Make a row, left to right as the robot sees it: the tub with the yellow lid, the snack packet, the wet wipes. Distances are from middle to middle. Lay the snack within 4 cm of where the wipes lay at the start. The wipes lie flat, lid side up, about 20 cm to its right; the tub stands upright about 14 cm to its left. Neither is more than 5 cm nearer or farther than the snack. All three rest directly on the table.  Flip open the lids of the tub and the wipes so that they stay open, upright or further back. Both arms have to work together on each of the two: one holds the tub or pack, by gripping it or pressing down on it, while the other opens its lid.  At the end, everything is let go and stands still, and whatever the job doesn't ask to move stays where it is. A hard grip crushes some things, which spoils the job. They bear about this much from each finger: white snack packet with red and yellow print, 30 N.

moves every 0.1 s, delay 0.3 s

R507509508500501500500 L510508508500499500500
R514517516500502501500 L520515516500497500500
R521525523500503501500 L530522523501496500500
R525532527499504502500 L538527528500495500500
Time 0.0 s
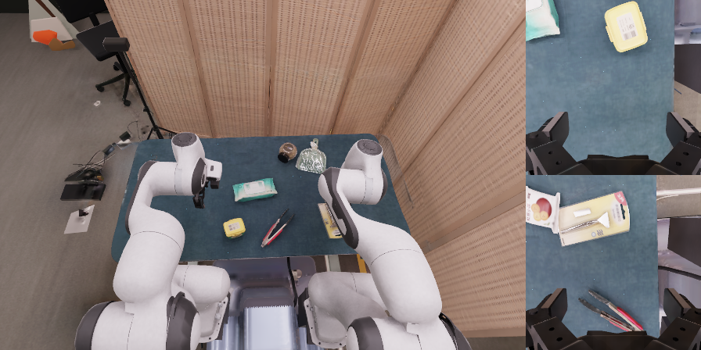C558 R574729365498600499495499400085e568646247 L446733371501600496498496400085e443645256

R528536528499503502500 L541529530500495500500
R528535529498503501500 L541529530499495500500
R528534530498502501500 L541528531499495499500
R528533531499502501500 L541528531499495499500
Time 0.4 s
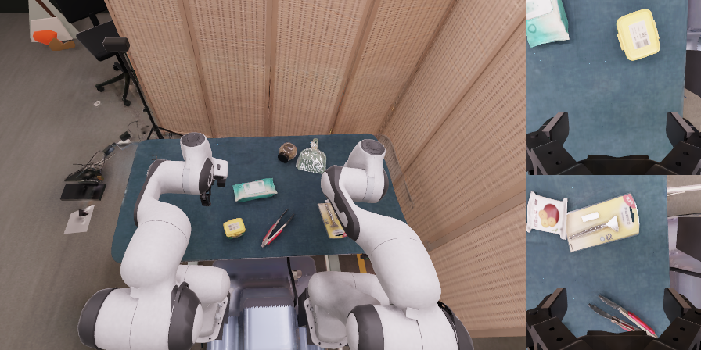C558 R578734370497600501491501400085e568644253 L452738376500600498501498400085e444643262

R528532532499502501500 L541528531500494499500
R528533532499502501500 L541528531500494499500
R528533532499503502500 L542529531500494499500
R527533532499503502500 L541528531500494499500
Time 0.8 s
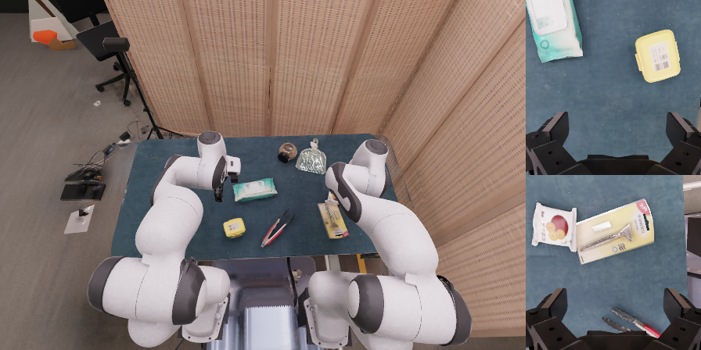C558 R584743378496600502487501401085e569640266 L461745384500600498504498400085e445639275

R526534532499503502500 L542529531499494499500
R526534533499503502500 L542529531499494499500
R525535532499502503500 L541530531500495499500
R525537532499502503500 L539531531500495500500
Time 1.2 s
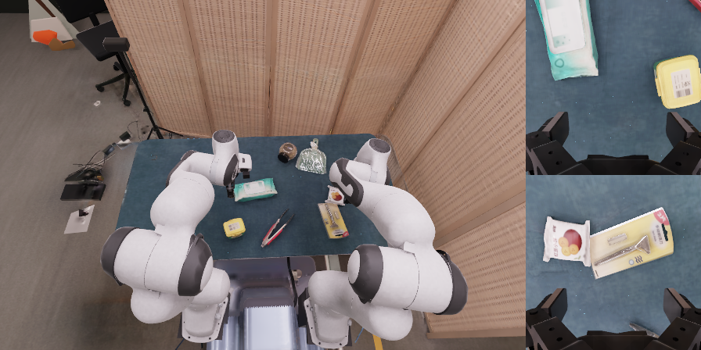C558 R592751386495600502483501401085e571638279 L471752392500600499509499400085e448638288

R525538531500503503500 L538533531500495500500
R525539530500503502500 L536534530500495501500
R523542527500503502500 L534537529501495501500
R521544525500503502500 L532540527501495501500
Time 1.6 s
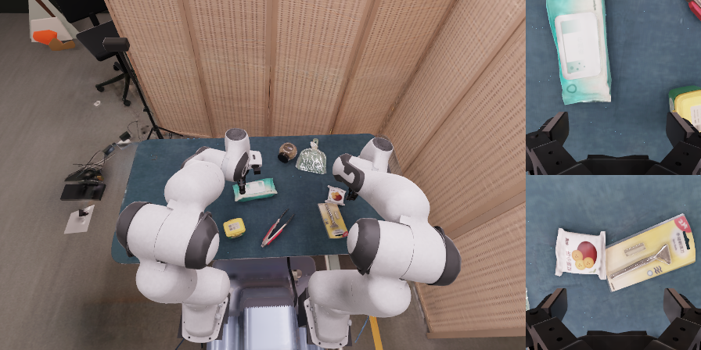C558 R598759394494600502479500402085e574638293 L481760400501600498513498401085e450639302

R518543523500502502500 L529540524501495501500
R514535518 L523532519501496501500
R511531514500501501500 L517530514501496500500
R508527511 L513526511501497500500
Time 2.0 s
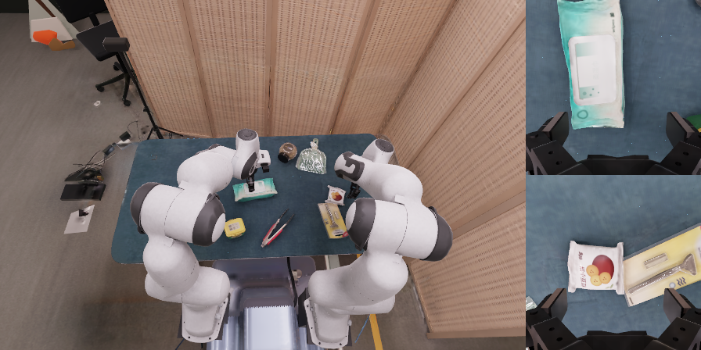C558 R603770400492600502475500403085e576641306 L489769408500600499518499402085e452642315

R507525509500501501500 L509524509501497500500
R506523508 L508522507
R505521507500501501500 L507519507
R505519507 L507517506
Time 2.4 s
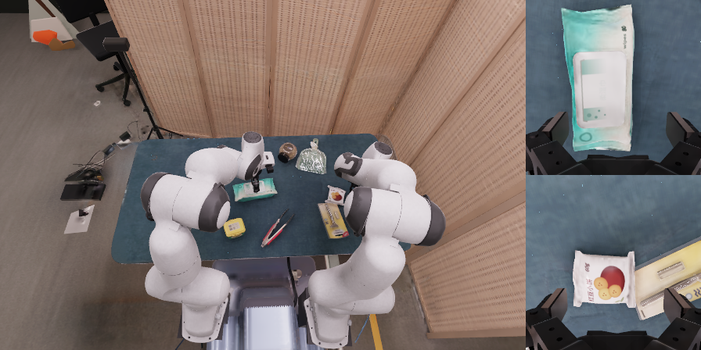C558 R605778403491600502474500404085e577644314 L493777411501600499520498402085e454646324

R504517506 L506515506502498501500
R504516506 L506514505502498501500
R503515506501500501500 L505514505502498501500
R503515505 L504513505
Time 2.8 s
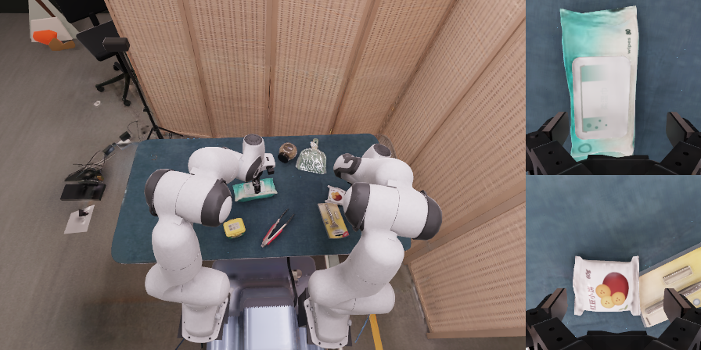C558 R606782404491600501472499404085e578646318 L495782412501600498521498402085e455648328

R502513505 L503511505
R502510505 L503508505
R501508505 L503506504
R501507505 L502504504
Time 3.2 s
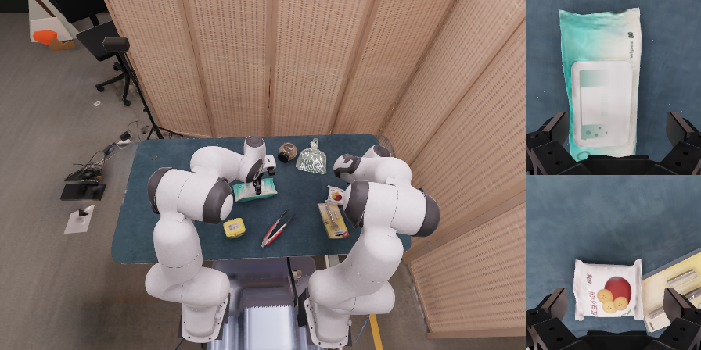C558 R607784405491600502471499404085e578647320 L495784412501600499522499403085e455649330

R500507504 L502504504
R500507504 L502504503
R501506503 L502504502
R501505502 L502503501
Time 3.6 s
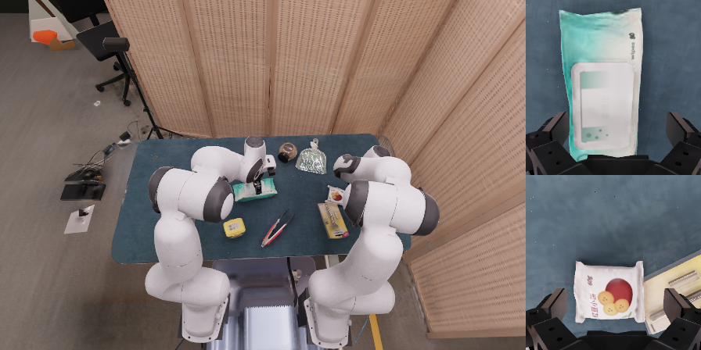C558 R607785405491600502471499404085e578647321 L496785413501600499523499403085e456650331

R501503501 L501502501
R500500501
hold
R499498500
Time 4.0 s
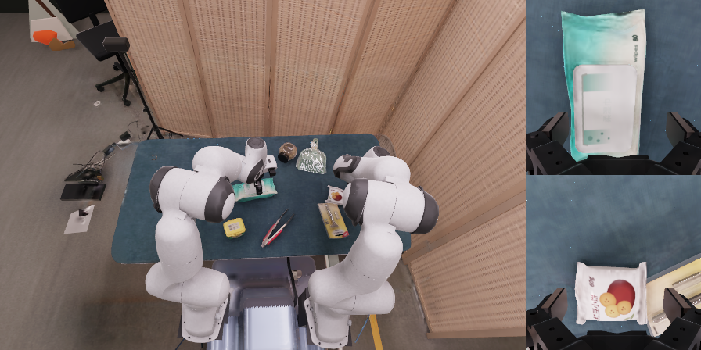C558 R607787406490599502472499404085e579648322 L496786413500600500523500403085e456650331

hold
hold
hold
hold
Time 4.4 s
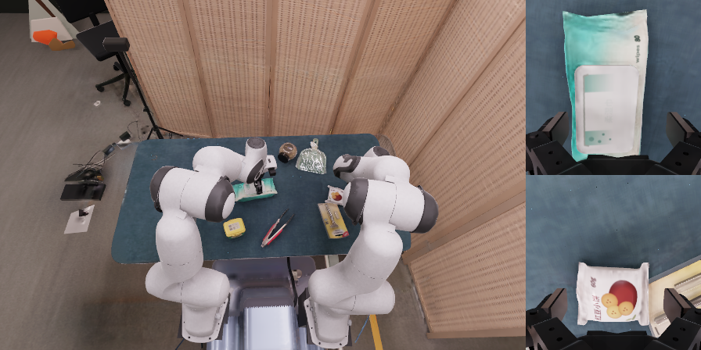C558 R607787406490599502472499404085e579649323 L496786414500600500523500403085e456650332

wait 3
R508511497500500500467 L497510504500501500500
R517523496500499500467 L495521508500502500500
R522530495500498500470 L493528510500503500500
R522537495500498500480 L495530509
R517537498500499500490 L498526507
R511531502 L500519505
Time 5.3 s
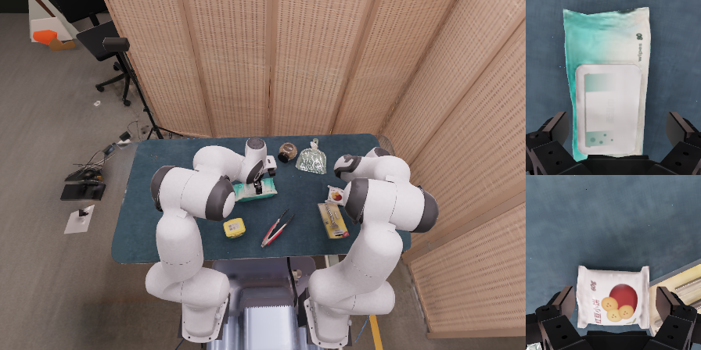C558 R609789405490599503472500404067e580649324 L495788414500600501523501403085e456651333

R505526505 L501515504
R502522507 L500512504
R501515507 L500509504
R501512507 L500509504
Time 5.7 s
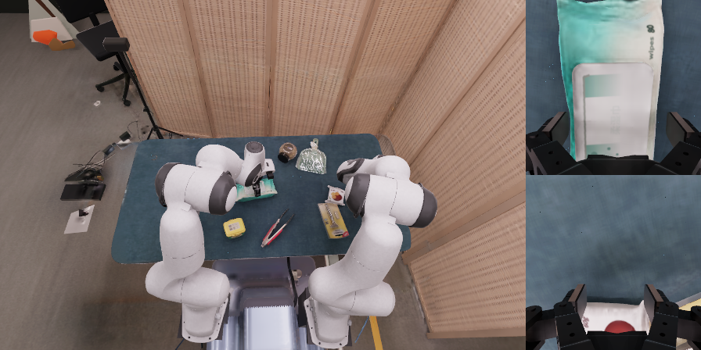C558 R614798403489599502473499404052e583653329 L494796415500600500522500402085e457655338

R501510506 L500510503
R502508505 L500510502
R500507505 L500513501
R499507505 L500515500
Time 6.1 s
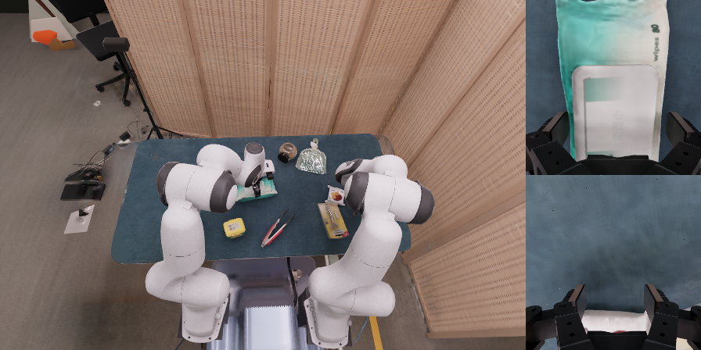C558 R613801403489599502473499404052e583655332 L494798416500600500522500402085e457656339

R499506505 L501515499
R500506505 L501517498
R501505505 L501516498
R502505504 L500515498
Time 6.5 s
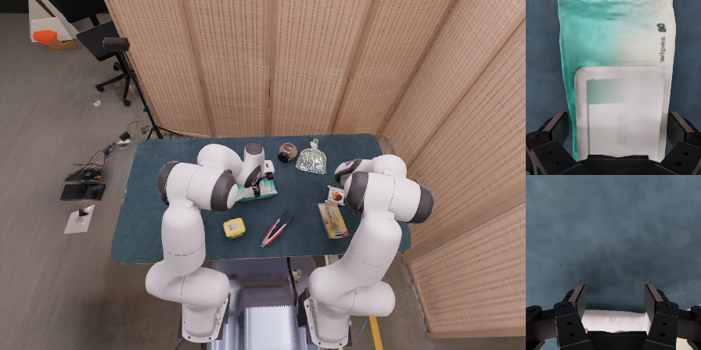C558 R613802404489599502473499404052e583655332 L494799417500600501521501402085e457657340

R502505504 L500514498
R502505504 L500513498
R502505504 L500513498
R501504503 L500512498
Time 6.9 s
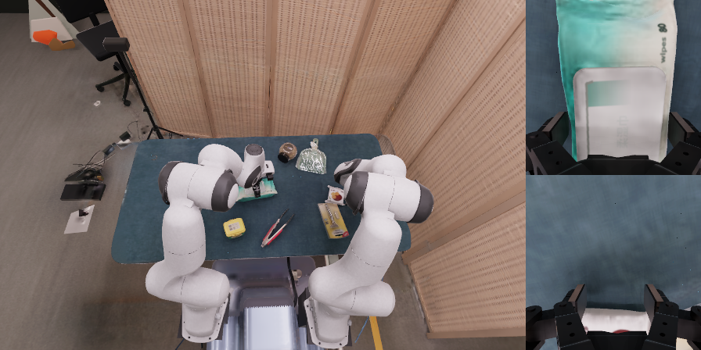C558 R612802404489599502473499404052e583656333 L494800417500600501521501402085e458657341

R501502502 L500511498
L500510498
L500510498
L500510498
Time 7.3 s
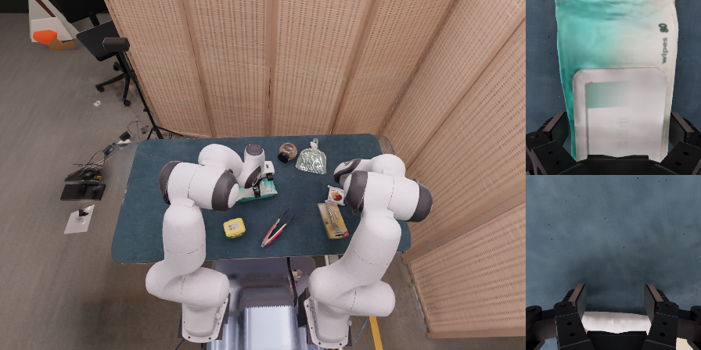C558 R613804405490599503473500404052e583657334 L494801417500600501521501402085e458658341

L500509498
L500509498
L500509498
L500509498
L500509498
L500509498
L500509498
L500509498
L500509498
R493499500500502500500 L500509498499501500460
R487499502500505500500 L500509498499501500460
R477499504500510500500 L500509498499501500460
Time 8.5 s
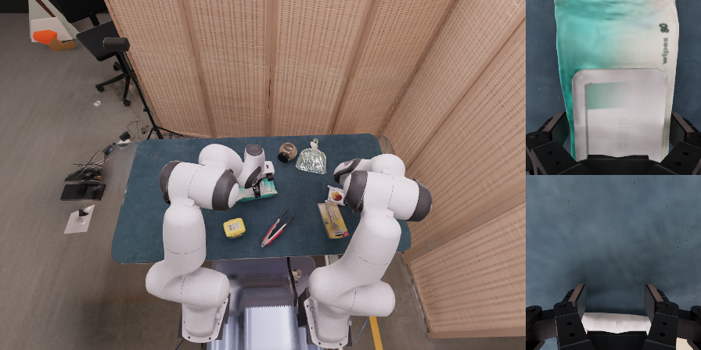C558 R613804405490599503473500404052e584657334 L494801417500600501521501402085e458658341

R468499506499515499500 L500509498499501500460
R460499512499510499500 L500507498499501500460
R455499517499502499500 L500506498499501500460
R465499513 L500506498
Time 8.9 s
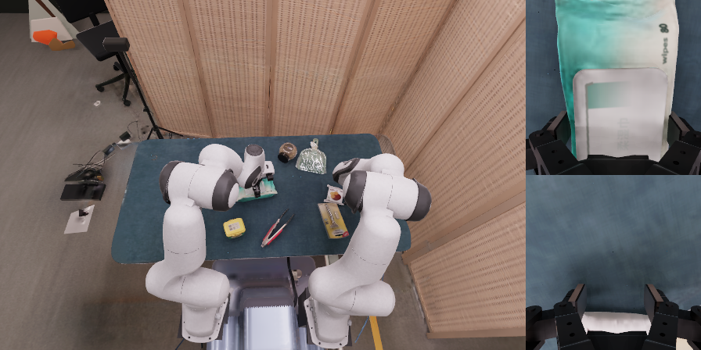C558 R610804406489599503469500405052e583657334 L494801417500600501521501402079e458658341

R467499516500495499500 L500503498
R468499520500491499500 L500501498
R475499517500492498500 L500501498
R471500519499488498500 L500497498
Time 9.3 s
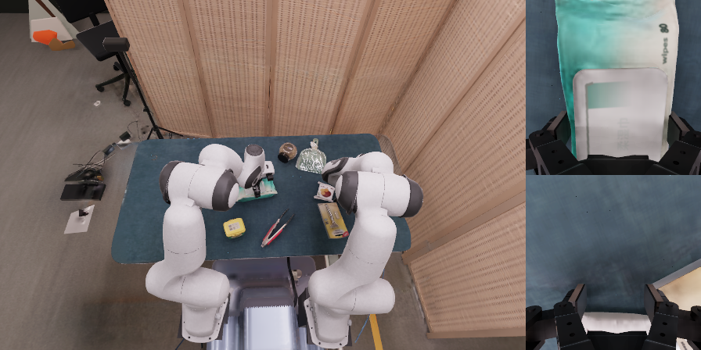C558 R598804410489599503467499406052e578657335 L494801417500600501521501402079e458658341

R467502520499486498500 L500493498
R473504516498488499500 L500493498
R471506514498488499500 L499478498
R472506512497489499500 L499463498
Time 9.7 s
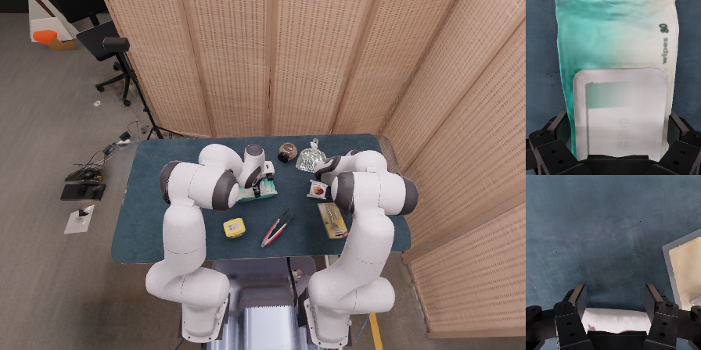C558 R589802415489599504476501403052e575657336 L494801417500600501521501402079e458658341

R471506511497489499500 L498451498
R467506511496488499500 L492440498
R465507510496488499500 L487434497
R466507509497488499500 L483436495
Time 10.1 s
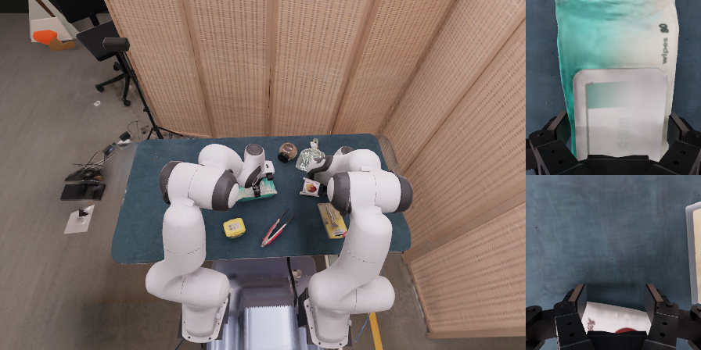C558 R580802419489599504486502401052e573658337 L494799417500600501521501402079e458657340

R466507508497488499500 L471445492
R465507507497487499500 L461455488
R467507506497488498500 L457464485
R470507503496491498500 L453473484
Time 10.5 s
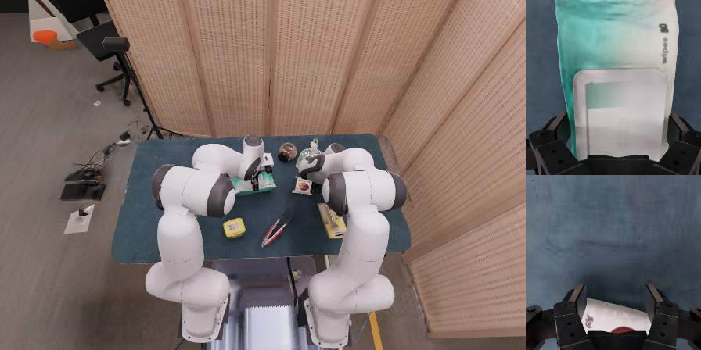C558 R568802422488599503498503400052e569659338 L491784419499600502521502402079e455651333

R473508501496494498500 L452478484
R477508499496497498500 L455482484
R484508498496498498500 L467483485
R488508498496499498500 L472484486
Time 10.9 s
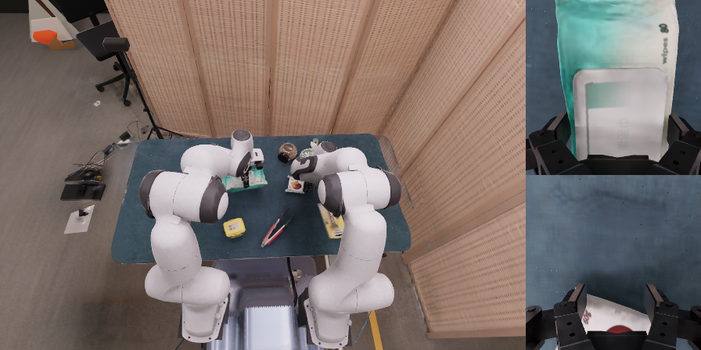C558 R560802423488599502507503400052e567659339 L480780419499600501521502402079e452648327

R492508498496500498500 L478484488
R493508498496501498500 L480484489
R493508498496501498500 L481484490
R493508498496501498500 L483484491
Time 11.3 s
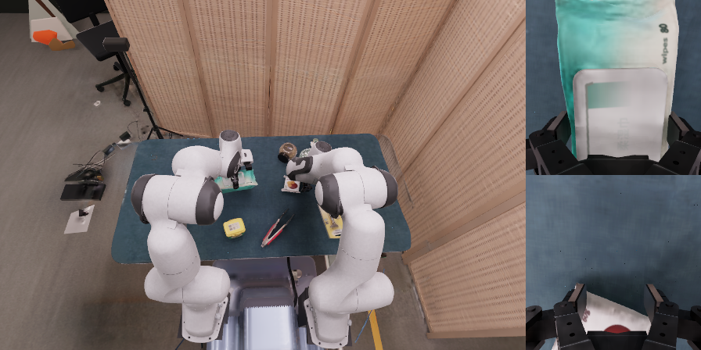C558 R555802423488599501510503401052e565659339 L469779417498600500521500402079e449646325

R493508497497500498500 L485484491
R494508497497500498500 L487484491
R494508497497501498500 L489485491
R494508497497501498500 L489485491
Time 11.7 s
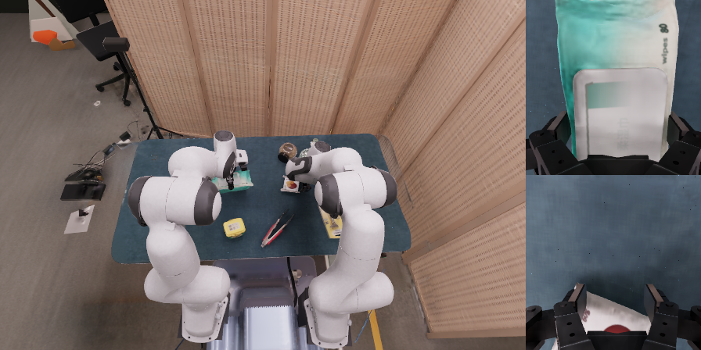C558 R554802423488599501510503401052e565660339 L464779416498600500521500402079e448645324

R494508497497501498500 L490485492
R495508497497501498500 L493485492
R496508498497500498500 L495485493
R497508498497500498500 L497485493
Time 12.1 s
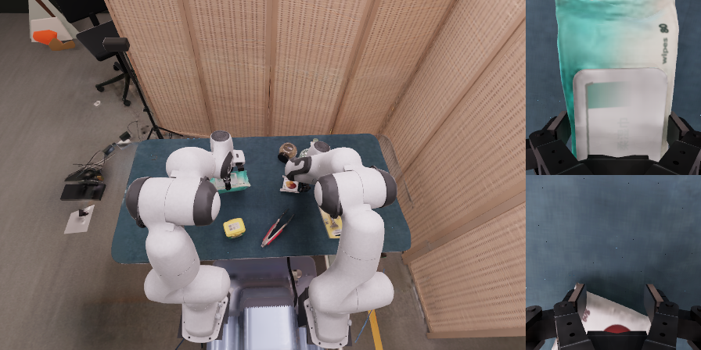C558 R554802423488599501510503401052e564660339 L461779415498600499521500402079e447645323

R497508498497500499500 L498485493
R498507497 L498485493
R499506497 L498485493
R501505497 L498486494
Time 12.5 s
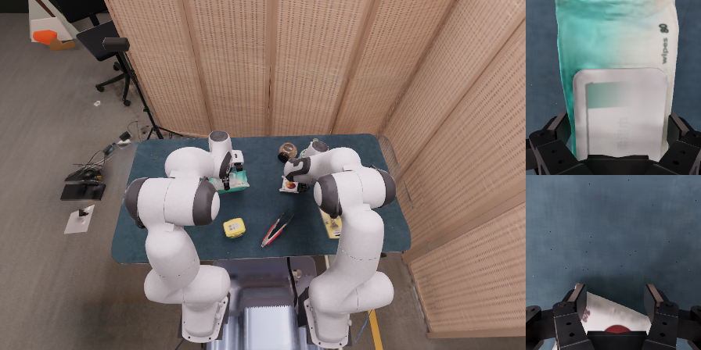C558 R553802423489599501509502400052e564660339 L460779415498600499521500402079e447645323

R502502498 L499489495
R503499500 L500493496
R503495502 L502497497
R503495502 L503501499
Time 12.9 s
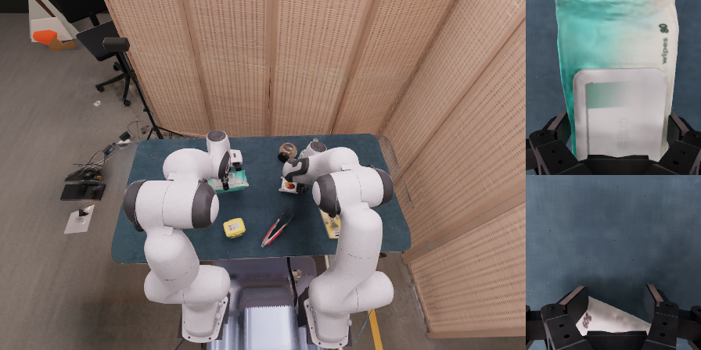C558 R552804422490599498510499400052e563661340 L459776414500600500521500402079e447644320

R503495502 L502502500
R503495502 L501503501
R502495501 L500502502
R501495501 L500502503
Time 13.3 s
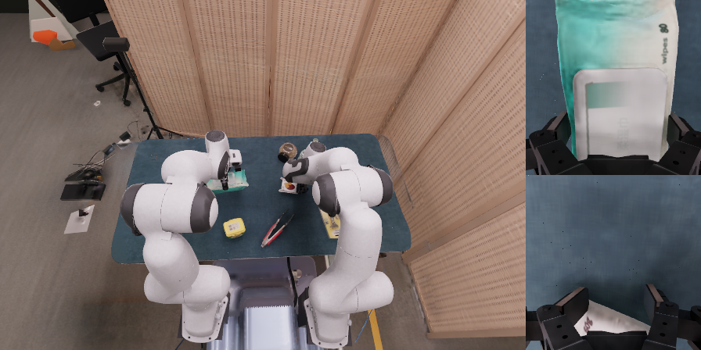C558 R552805422490599498510499400052e563661341 L459775413500600501520501402079e447643318

R500496500 L500502503
R499496499 L501502503
R499497499 L501502503
R499498498 L501502503
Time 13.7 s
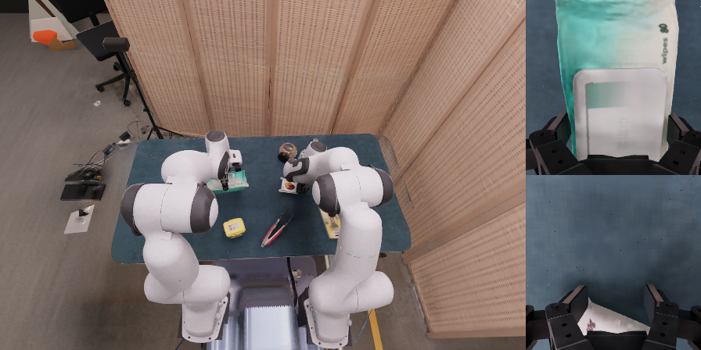C558 R553804423490599498509499400052e563661341 L459775412500600500520500402079e447643318

R499499498 L501501504
R499499498 L501500504
R499499498 L501500503
R499499498
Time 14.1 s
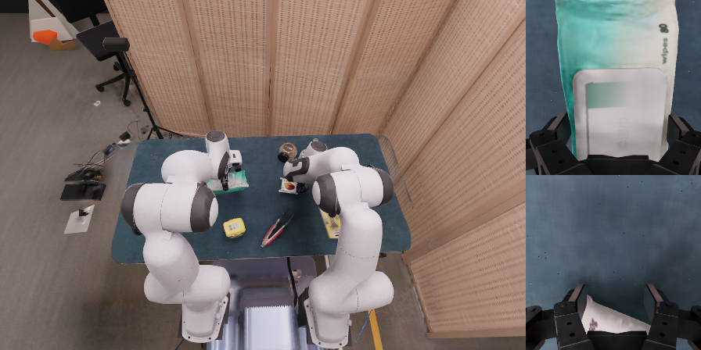C558 R553804423490599499509500400052e563661340 L459775412500600500520500402079e447643318

R499499498
R499499498
R499499498
hold
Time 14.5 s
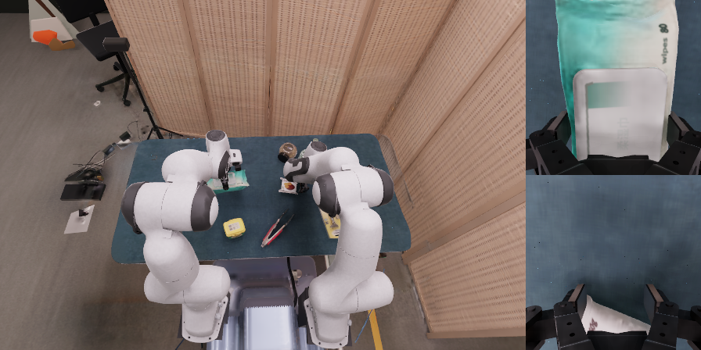C558 R553804423490599499509500400052e563661340 L459775413500600500520500402079e447643319

hold
hold
hold
hold
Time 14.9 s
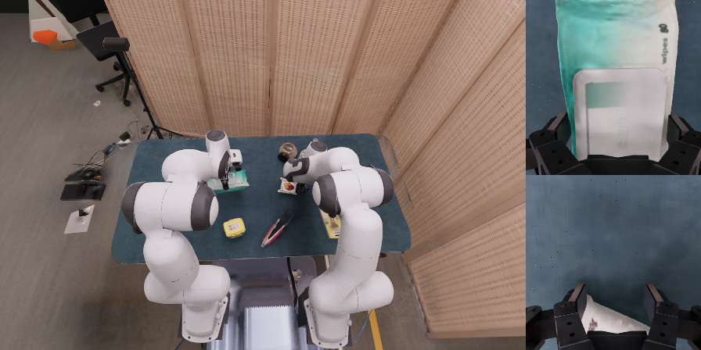C558 R552804422490599499509499400052e563661340 L459775413500600500520500402079e447643319

hold
R496501500
R491500500
R481501499
R473501498
R463501497
R456501497
R452501497
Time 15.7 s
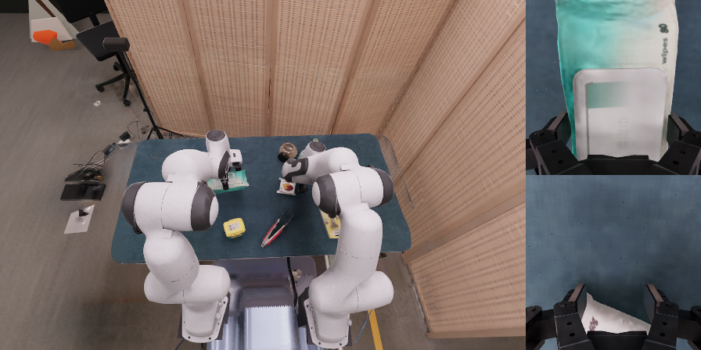C558 R550803422490599498511499401052e563661340 L459775413500600500520500402079e447643319

R451501497501503499500
R452501498501503499500
R453501500501503499500
R456502502502503499500
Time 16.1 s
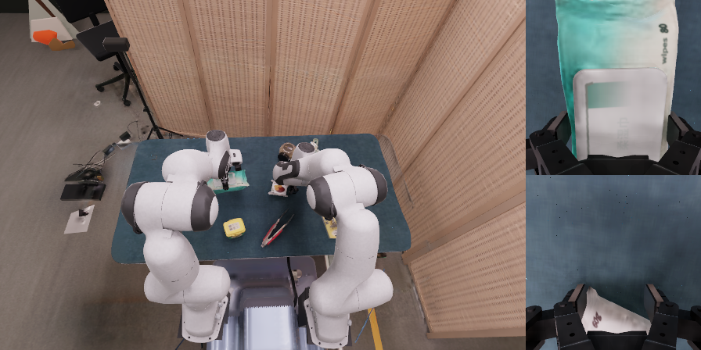C558 R537803420489599497512499401052e558661339 L459775413500600500520500402079e447643319

R461502505502503500500
R467502507502503500500
R479503509502503500500
R483504510502504499500
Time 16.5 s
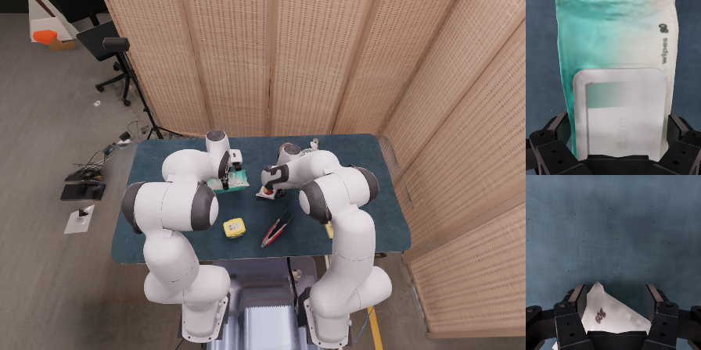C558 R523803416490599497512498401052e553661338 L459775413500600500520500402079e447643319

R485505510502504499500
R485506510502503499500
R485506510502503500500
R487507511502503500500
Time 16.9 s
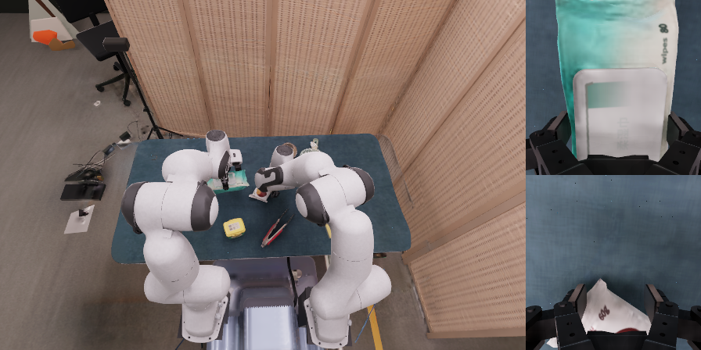C558 R515802415490599497512498401052e550661337 L459775413500600500520500402079e447643319

R487507511501503500500
R487507511501503500500
R486508511501503500500
R488508511501503500500
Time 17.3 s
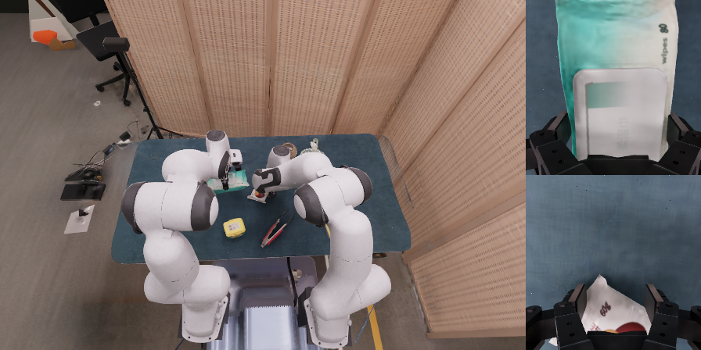C558 R513802414490599497512498401052e549661336 L459775413500600500520500402079e447643319

R490508511501503500500
R493509511501503499500
R495509511501503499500
R496508510
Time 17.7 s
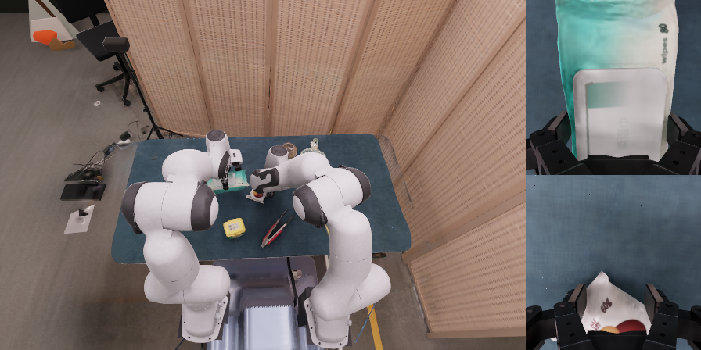C558 R510802414489599497512499401052e548661336 L459775413500600500520500402079e447643319

R498507508
R500506505
R501506502
R502505501
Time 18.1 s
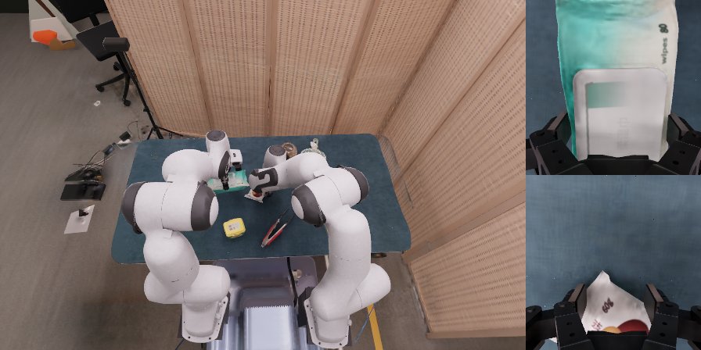C558 R508802416490599498510499401052e547662337 L459775413500600500520500402079e447643319

R502505500
R502505500
R502505500
R502504500
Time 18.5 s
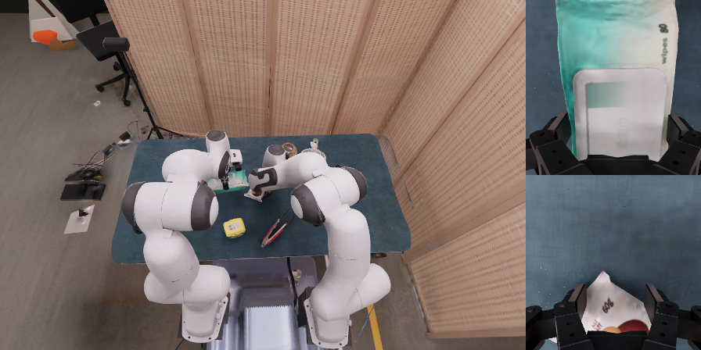C558 R508802417490599498509499400052e547662338 L459775413500600500520500402079e447643319

R502504500
R503504499
R503504499
R503504499
R503504499
R503497499
R504490499
R507479499
R510469499
R518459497500500501500 L514501500
R525450494 L529503500
R531445491498499502500 L543504499
R528455487498498502500 L538504500
R532459484498497506500 L541506503
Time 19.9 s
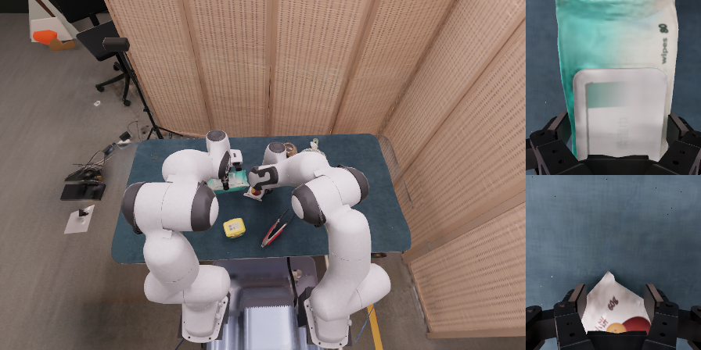C558 R509798419489599500508501400052e548661337 L460775413500600500520500402079e447643319

R535462482498496509500 L541507505
R538462481497496513500 L545508508
R529467481497496511500 L537509509
R531470482498496512500 L540510510
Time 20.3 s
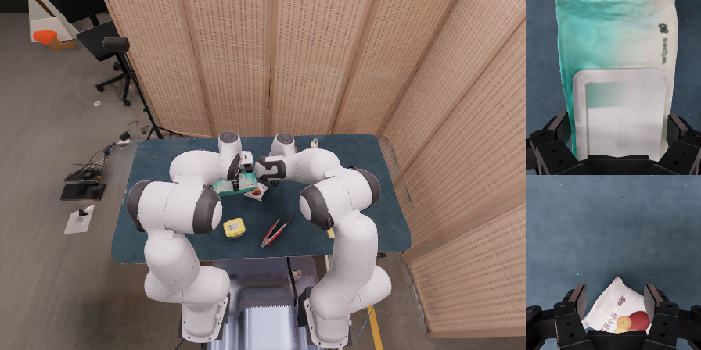C558 R516788422488599500508501400052e553656332 L472775411500600500520500402078e450643319

R531472482498496513500 L542510510
R535474482498496515500 L548511510
R528477482499496513500 L539510510
R530480483499496513500 L542510509
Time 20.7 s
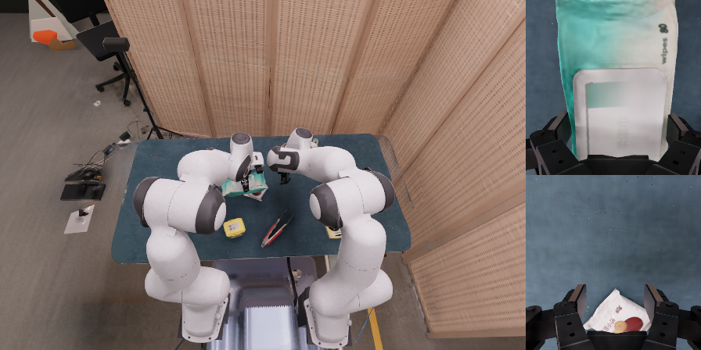C558 R527782423479598497509499400052e559653330 L483776411499600501520501402078e452644320

R530483484499496514500 L543510509
R533484485499495516500 L548511509
R525485487500496513500 L540510509
R528485491500496514500 L542511509
